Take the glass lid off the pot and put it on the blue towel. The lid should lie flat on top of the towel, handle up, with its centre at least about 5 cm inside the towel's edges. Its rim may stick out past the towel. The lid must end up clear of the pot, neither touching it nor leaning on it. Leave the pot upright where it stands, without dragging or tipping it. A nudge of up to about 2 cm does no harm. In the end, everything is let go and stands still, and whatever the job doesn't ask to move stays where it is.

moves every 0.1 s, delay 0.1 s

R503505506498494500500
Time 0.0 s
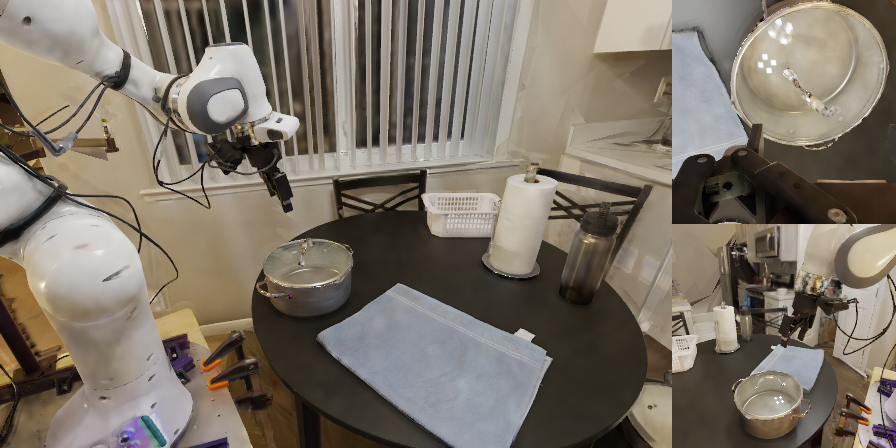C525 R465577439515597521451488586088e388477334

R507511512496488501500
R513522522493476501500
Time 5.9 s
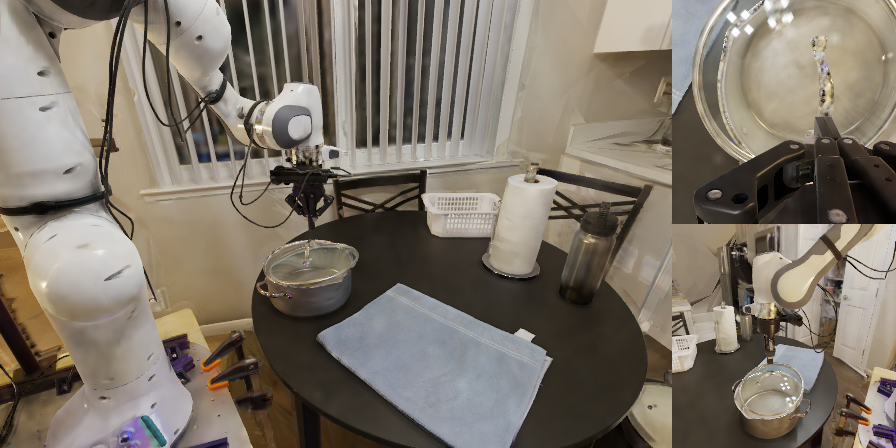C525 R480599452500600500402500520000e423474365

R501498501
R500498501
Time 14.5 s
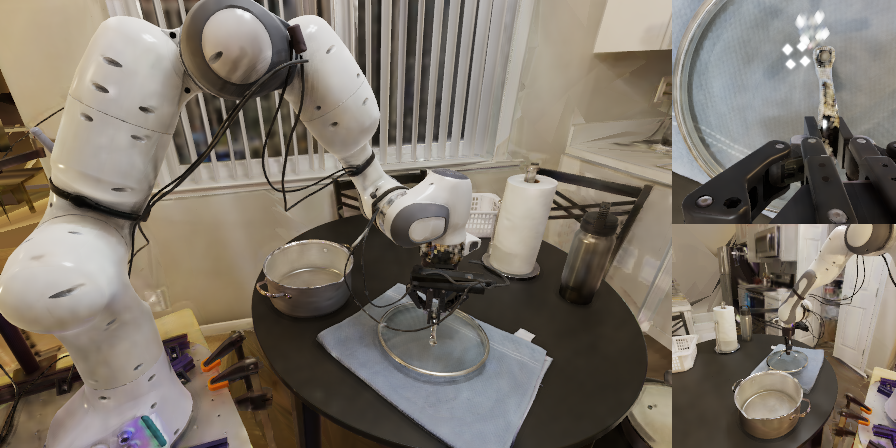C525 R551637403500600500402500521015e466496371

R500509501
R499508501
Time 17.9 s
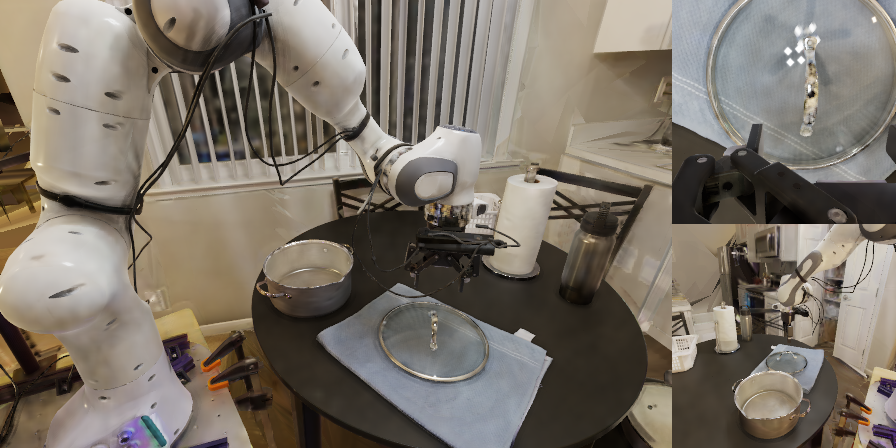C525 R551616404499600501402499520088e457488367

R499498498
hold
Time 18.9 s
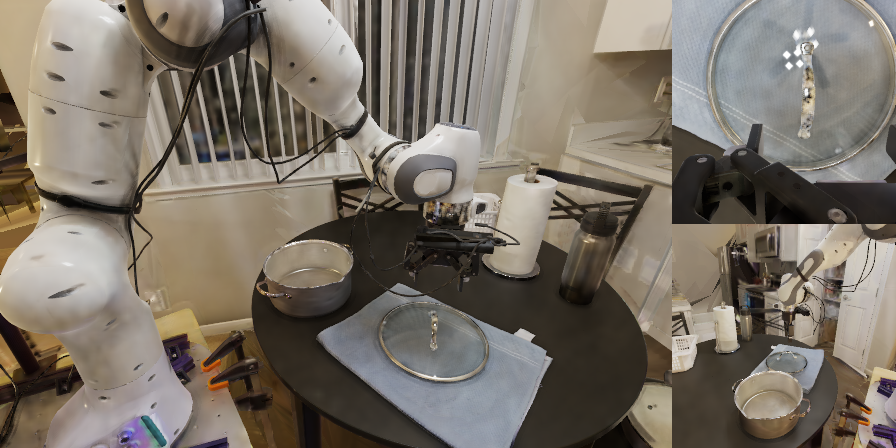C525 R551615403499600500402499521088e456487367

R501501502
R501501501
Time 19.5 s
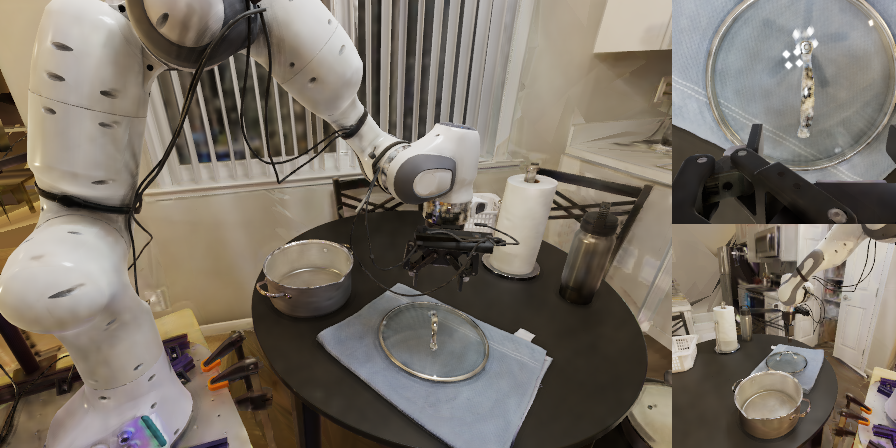C525 R551615403499600501402499521088e456487367

R502501500
R502501500
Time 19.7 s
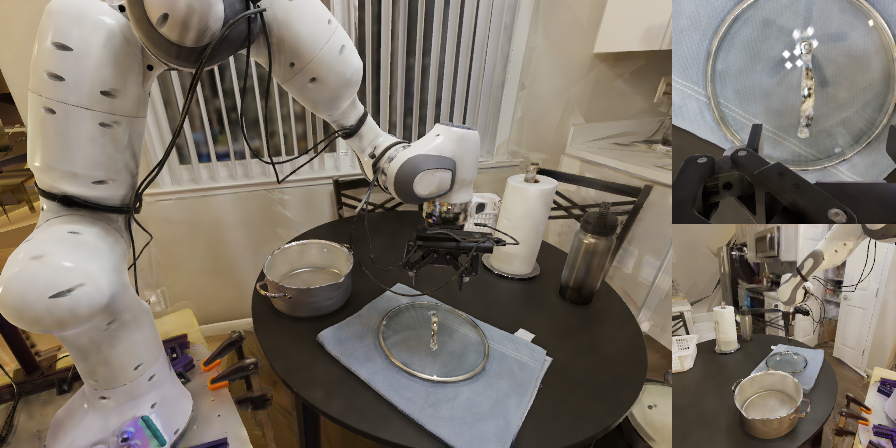C525 R551615403499600501402499521088e456487367

R502501500
R502501500
done
